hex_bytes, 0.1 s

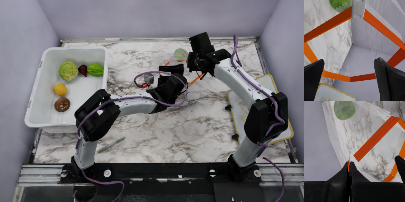R 152 753 625, 5 76 65, -6 65 -76, 2. L 103 802 591, 11 35 93, 4 -94 35, 84. Camera 970, -1 87 50, 100 2 0

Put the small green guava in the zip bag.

800800800800800800FFF81781E7AC80080080012D
